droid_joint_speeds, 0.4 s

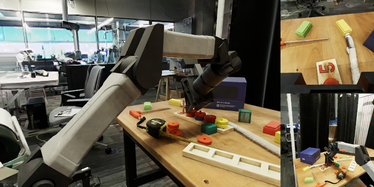R joints 0 140 136 -69 -50 -69, 517 103 36, 19 76 -62, 97 -23 1, 32. Camera 14 -326 234, 54 82 -20, 83 -55 -2

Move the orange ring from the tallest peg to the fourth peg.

[0.00, 0.01, 0.00, 0.00, 0.00, 0.00, 0.72]
